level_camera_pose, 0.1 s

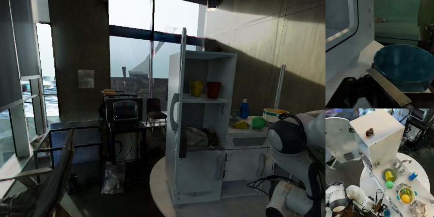R 751 657 758, 79 28 54, 57 0 -82, 74. Camera 282, 1 21 98, 100 -3 0
R688664440579528554557500418074

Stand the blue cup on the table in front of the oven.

R689668440580528553556500417034
